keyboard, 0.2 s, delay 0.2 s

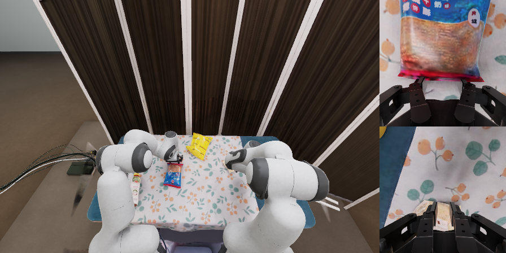R 320 1017 591, -6 99 13, -91 0 -41, 20. L -130 1082 692, 0 100 1, -100 0 1, 48. Camera 1104, -1 71 71, 100 1 0

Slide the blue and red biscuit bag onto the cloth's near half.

L> a1 w1
